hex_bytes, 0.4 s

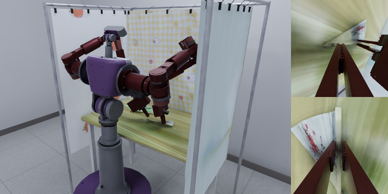R 133 713 1417, 21 97 -11, -46 0 -89, 10. L 15 682 1474, 56 80 -21, 76 -60 -27, 0. Camera 741, 0 34 94, 100 0 0

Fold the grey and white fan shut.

8197EA77E8088007FBF1C800800800800800800FFF
